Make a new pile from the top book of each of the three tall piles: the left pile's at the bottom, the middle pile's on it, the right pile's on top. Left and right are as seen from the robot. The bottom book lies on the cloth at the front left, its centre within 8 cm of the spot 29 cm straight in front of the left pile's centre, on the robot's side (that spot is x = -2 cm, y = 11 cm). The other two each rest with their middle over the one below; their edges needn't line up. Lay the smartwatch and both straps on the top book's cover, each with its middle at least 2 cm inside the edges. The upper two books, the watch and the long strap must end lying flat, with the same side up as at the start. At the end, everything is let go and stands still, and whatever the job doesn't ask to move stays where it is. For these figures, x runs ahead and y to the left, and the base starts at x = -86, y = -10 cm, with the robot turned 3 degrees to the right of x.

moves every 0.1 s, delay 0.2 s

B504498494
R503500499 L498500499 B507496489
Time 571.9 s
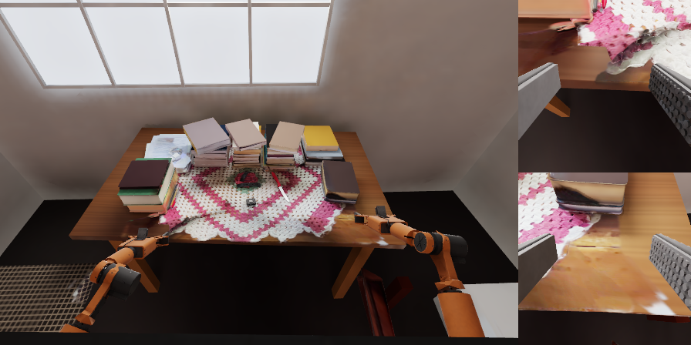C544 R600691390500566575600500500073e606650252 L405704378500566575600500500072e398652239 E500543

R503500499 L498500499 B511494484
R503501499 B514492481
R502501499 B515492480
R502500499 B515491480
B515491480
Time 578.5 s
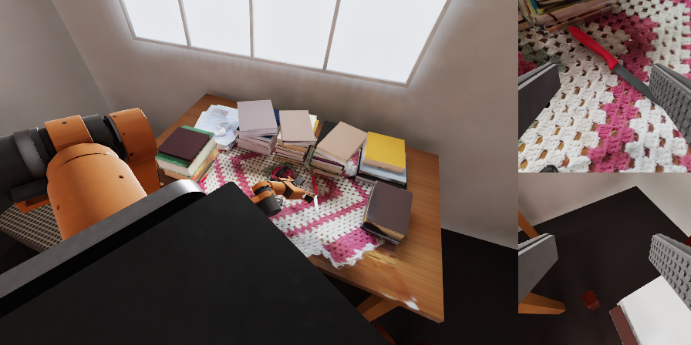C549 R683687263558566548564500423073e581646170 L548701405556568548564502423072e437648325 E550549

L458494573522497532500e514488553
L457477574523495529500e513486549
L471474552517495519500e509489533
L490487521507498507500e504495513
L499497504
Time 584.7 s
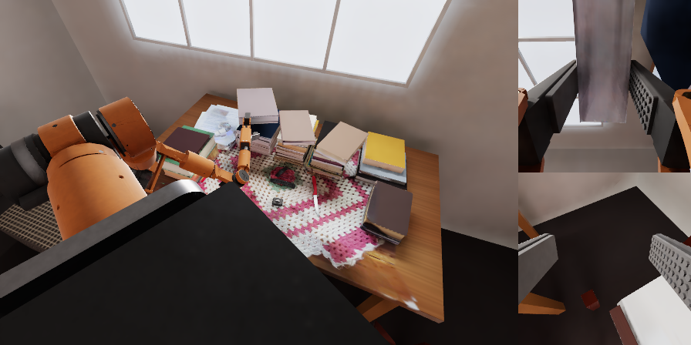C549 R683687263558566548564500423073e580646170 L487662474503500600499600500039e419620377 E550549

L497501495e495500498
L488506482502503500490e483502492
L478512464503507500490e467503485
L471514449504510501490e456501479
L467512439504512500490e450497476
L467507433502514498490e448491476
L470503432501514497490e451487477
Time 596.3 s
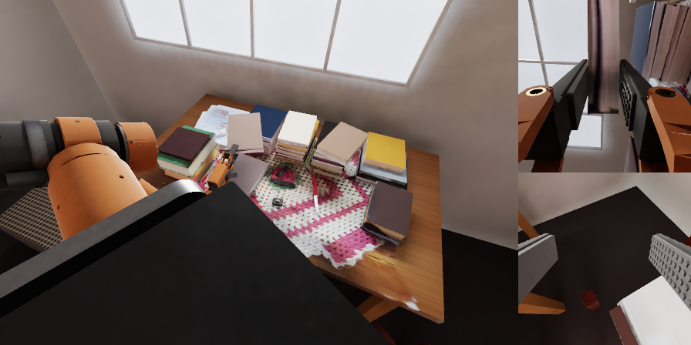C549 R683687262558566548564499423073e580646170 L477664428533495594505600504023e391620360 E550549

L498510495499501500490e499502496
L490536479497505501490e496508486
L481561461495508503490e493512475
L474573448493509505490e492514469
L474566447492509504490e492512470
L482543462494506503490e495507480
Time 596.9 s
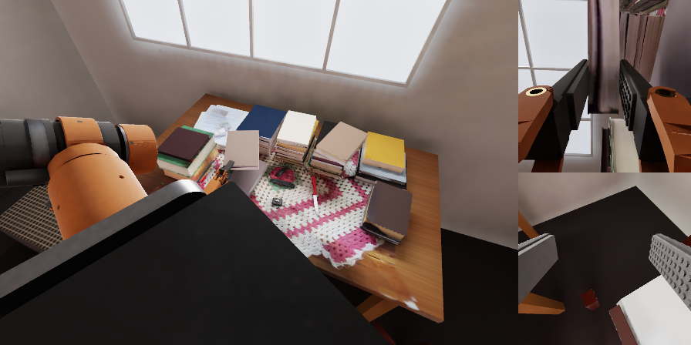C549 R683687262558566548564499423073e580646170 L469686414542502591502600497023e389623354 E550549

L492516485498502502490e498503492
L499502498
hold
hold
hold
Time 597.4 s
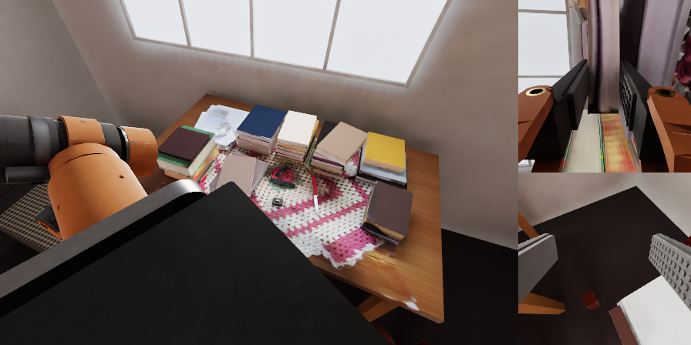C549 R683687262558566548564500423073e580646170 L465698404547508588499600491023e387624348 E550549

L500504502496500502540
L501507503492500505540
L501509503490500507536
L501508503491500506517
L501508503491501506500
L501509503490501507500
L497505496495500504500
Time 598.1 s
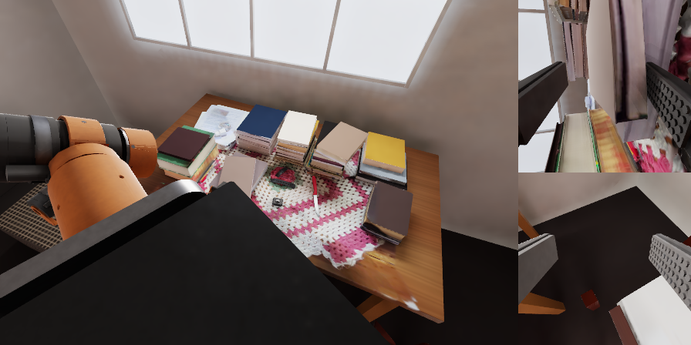C549 R683687262558566548564500423073e580646170 L466700406546526585489597477062e384619353 E550549

L494501489
L493501487
L496501492
L496501492
L494501489
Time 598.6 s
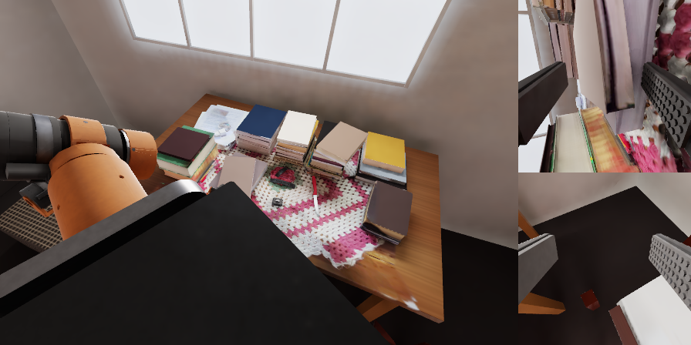C549 R683687262558566548564500423073e580646170 L464701403545531584485595473062e382616355 E550549

L493501487
L496501492
L498495496501500499500
L498489497503500498500
L498488497504500498500
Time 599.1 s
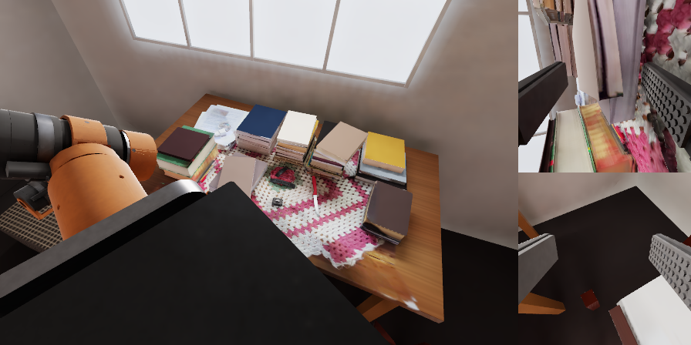C549 R683687262558566548564499423073e580646170 L462700399545530584485595474062e380616353 E550549

L498488497505500497500
L498488497505500497500
L499491497503500499500
L499491497503500499500
L498489497504500498500
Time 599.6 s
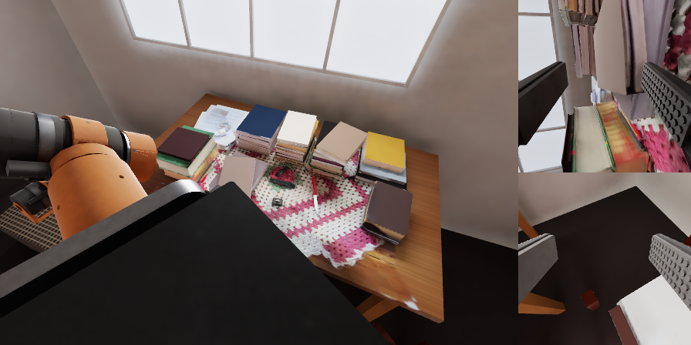C549 R683687262558566548564500423073e580646170 L461693397546521586490598482062e379617350 E550549

L498488497504500497500
L498487497504500497500
L498487497505500498500
L499491497504500499500
L504493500501503499500
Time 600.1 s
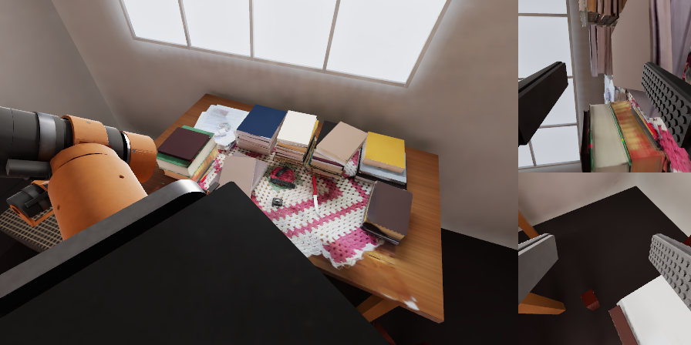C549 R683687262558566548564500423073e580646170 L461685396547511587495599491062e379617350 E550549

L508492502500506499500
L508491503501507499500
L508491503501508499500
L508492502501507500500
L505496501500504500500
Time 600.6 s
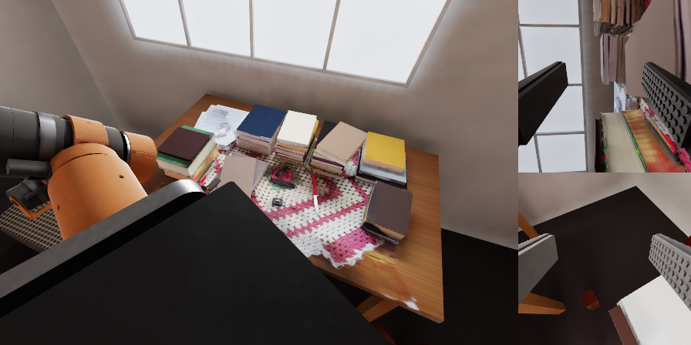C549 R683687262558566548564500423073e580646170 L464680397556507583497600494062e378614353 E550549

hold
hold
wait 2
L505500501e501503498
L521499505502501497500e505510493
L542496511505503494500e512521487
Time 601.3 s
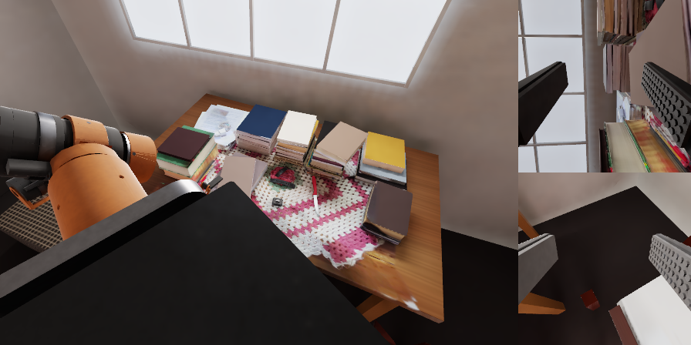C549 R683687262558566548564500423073e580646170 L466679397559507580496600494062e380614355 E550549

L560492516506504493500e519529483
L572489521507504493500e528535480
L581487526508504494500e538540478
L585486530508503495500e549541477
L585487533507502497500e559540477
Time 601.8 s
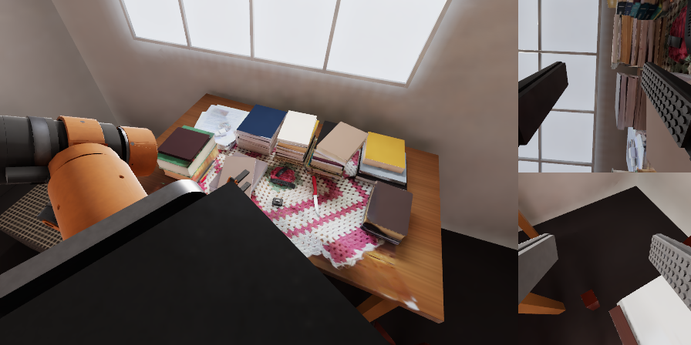C549 R683687262558566548564500423073e580646170 L499675406565491576508600505062e393627346 E550549

L585490535504500500500e567536477
L581495534501499502500e572530479
L577499529499499503500e574522481
L571504522496499504500e572514483
L564506515493500504500e565507485
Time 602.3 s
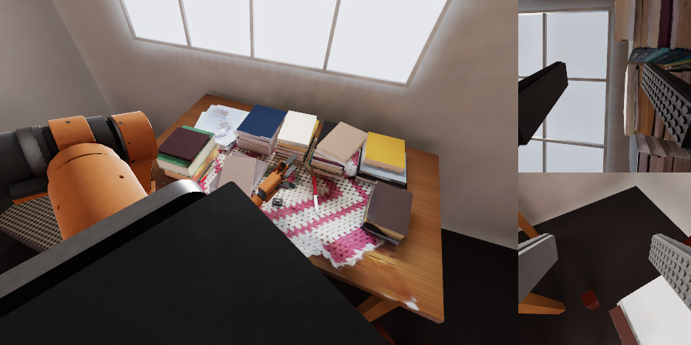C549 R683687262558566548564500423073e580646170 L544672423566488574506599511062e425644335 E550549

L554506508493500503500e555502487
L540505503495500502500e542499491
L524503500497501501500e524498495
L509501499e509499498
hold
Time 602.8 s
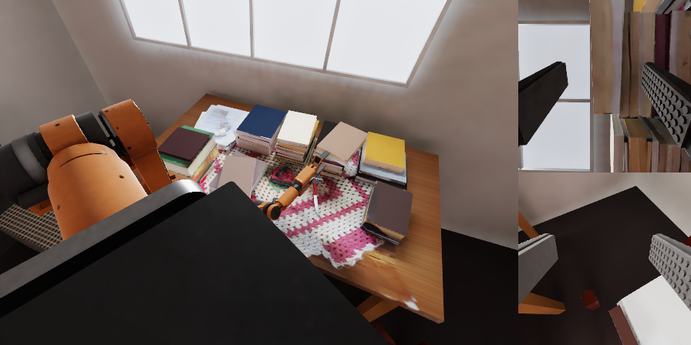C549 R683687262558566548564499423073e580646170 L569675427566498575501600501062e451647328 E550549

hold
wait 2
L506500507e507498507
L516500519e519493520
L518498521e521491523
L509497511e510495511
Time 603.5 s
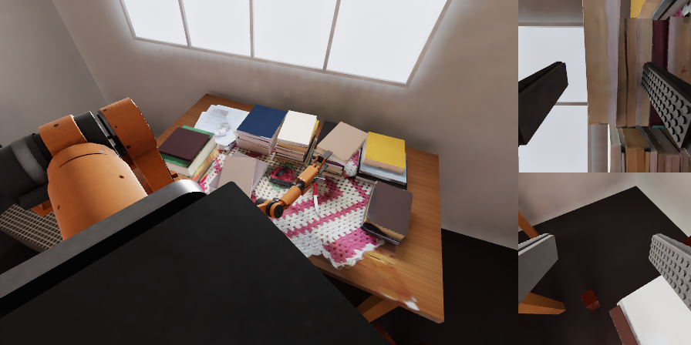C549 R683687262558566548564499423073e580646170 L572676430567500575500600500062e455646330 E550549

L502499503
hold
hold
hold
hold
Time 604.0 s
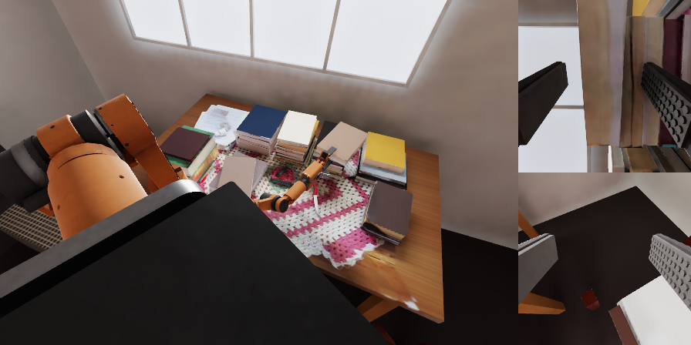C549 R683687262558566548564499423073e580646170 L575675433567499575500600501062e459644334 E550549

L500500499500500500460
L500500500500500500460
L500500500500500500460
L500499500500500500468
L500500500500500500470
L500500500500500500470
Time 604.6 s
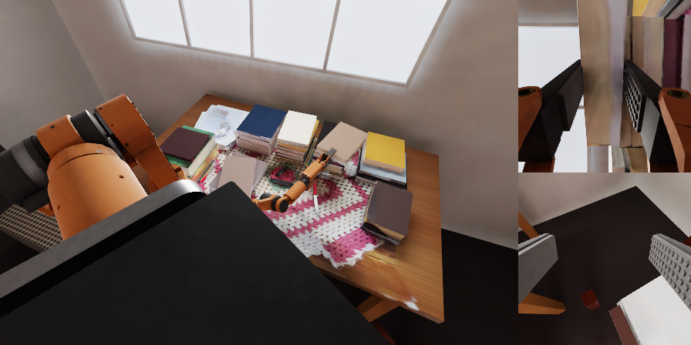C549 R683687262558566548564499423073e580646170 L575675433567499575500600501030e459644334 E550549

L500500500500500500470
L500494500
L500488500
L500487500
L500485500
L500484500e494502498
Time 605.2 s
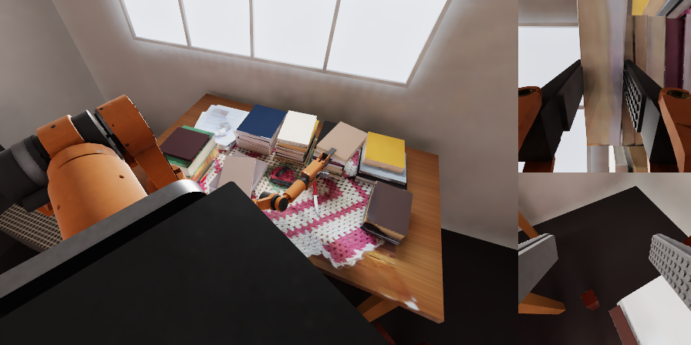C549 R683687262558566548564499423073e580646170 L574673433567501574499600500030e458645333 E550549

L500485500e494501499
L499491500
L500497500
hold
L500498501
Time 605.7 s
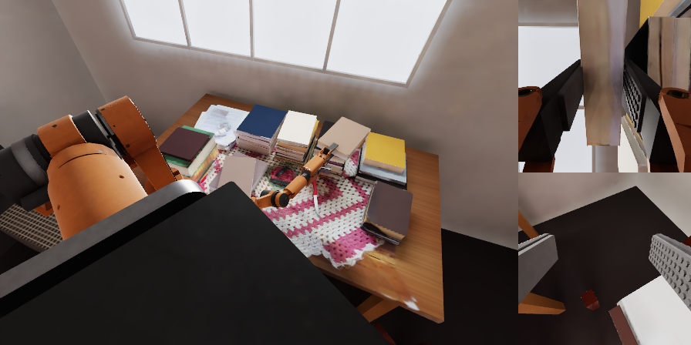C549 R683687262558566548564499423073e580646170 L574668433567501574500600500030e456645331 E550549

L500497501
L500498500
hold
hold
hold
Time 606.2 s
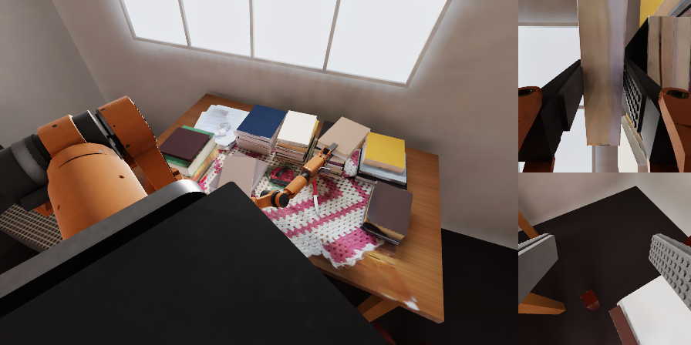C549 R683687262558566548564499423073e580646170 L574668433567500574500600500030e453646329 E550549

L492499497501499500490e494502495
L471499488503496499490e478506486
L444500477505492497490e457509475
L421503468504488497490e441508466
L404506462502485499490e432503461
L398510459499484501490e430496460
L402512462497485502490e436490463
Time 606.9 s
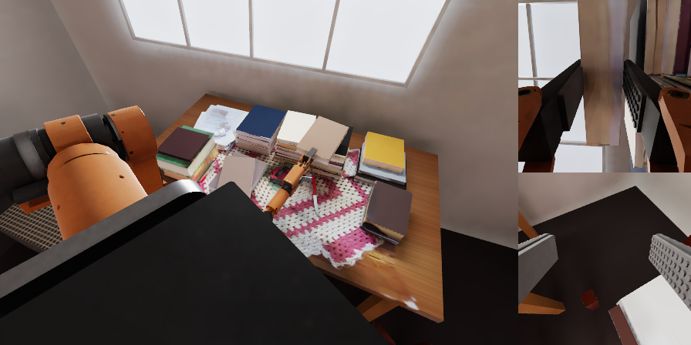C549 R683687262558566548564499423073e580646170 L541666421552492585503600508031e434648318 E550549

L420512469496487502490e450488471
L450509479496492502490e470491483
L482504491498497501490e488496494
L498501498
hold
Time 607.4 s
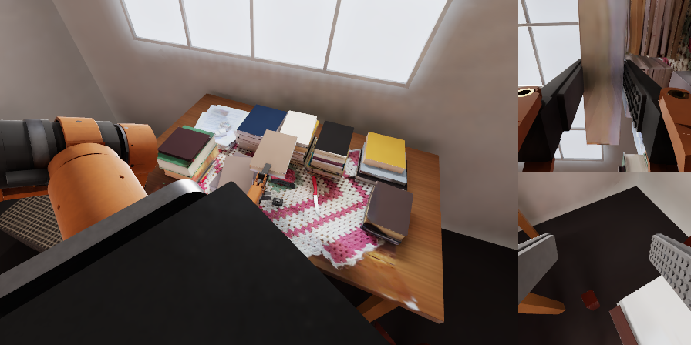C549 R683687262558566548564499423073e580646170 L507671408535498594498600503031e411644306 E550549

hold
hold
L480516496498496500490e495498495
L434548483494487499490e486493482
L400565469493481499490e480489472
L416548470495485501490e483490477
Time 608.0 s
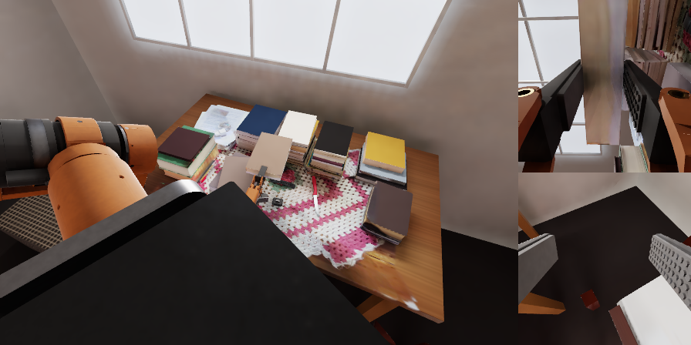C549 R683687262558566547564499423073e580646170 L495679405526501596500600499031e409643303 E550549

L464518486498494501490e492495490
L494502497
hold
hold
hold
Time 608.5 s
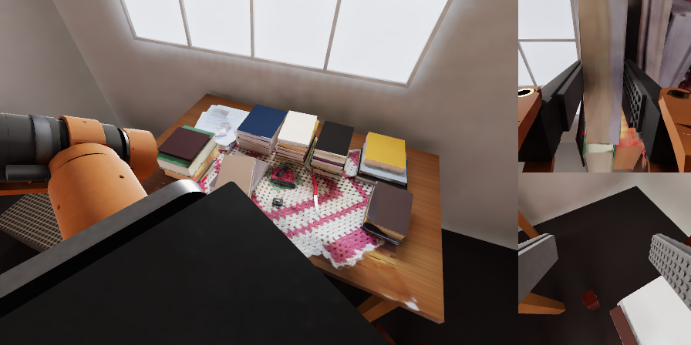C549 R683687262558566548564499423073e580646170 L473692398513506599500600494032e403641296 E550549

L501503501498500500534
L501507502495500501534
L500508502494500501530
L500509501493500501512
L500509501493500501500
L499509501494500500500
L499506495496500500500
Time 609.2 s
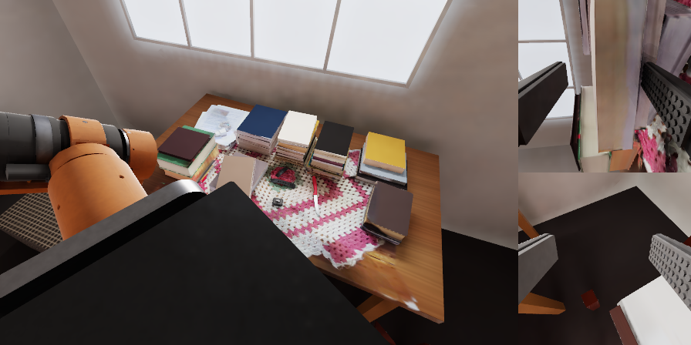C549 R683687262558566548564499423073e580646170 L473694399513515598498599485062e402640295 E550549

L499503488
L498502487
L498501487
L498501486
L499501487
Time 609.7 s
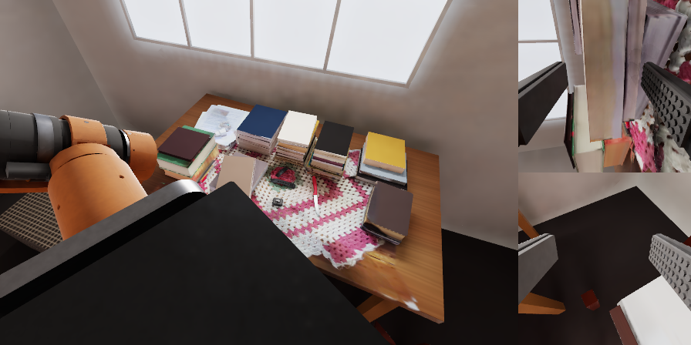C549 R683687262558566548564499423073e580646170 L472695395513518597497598482062e400639292 E550549

L499495492500500500500
L499490496501500500500
L500489497502500499500
L500489497
L500488497501500500500
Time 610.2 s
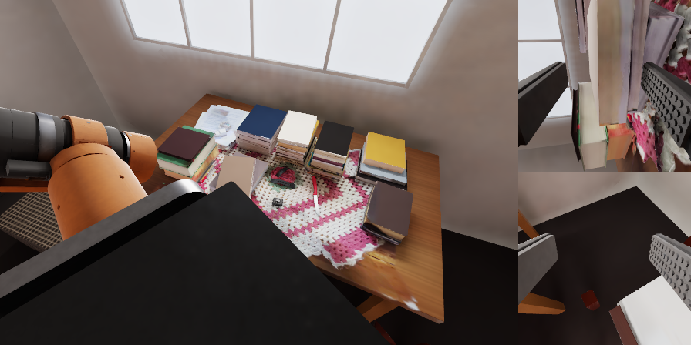C549 R683687262558566548564499423073e580646170 L472691391513516598498599484062e399637289 E550549

L499488497
L499492498
L500493497501500500500
L500490497
L500489497501500500500
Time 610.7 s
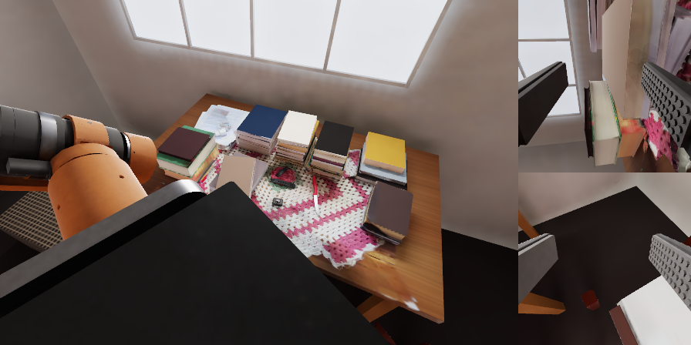C549 R683687262558566548564499423073e580646170 L472685390513513598498599487062e397636287 E550549

L500489497502500500500
L500488497
L499488497501500499500
L499493497
L500499498
